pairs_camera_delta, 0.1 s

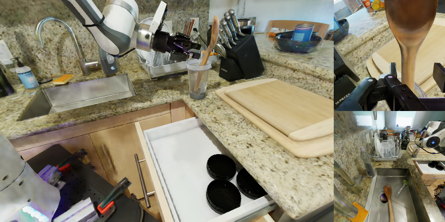R 114 -219 603, 97 23 5, -16 81 -56, 53. Camera 522, -7 -84 -55

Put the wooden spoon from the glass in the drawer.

position x=+31 y=+8 z=+11 rotation rx=-0.6 ry=+0.0 rz=+0.7 grip=-1
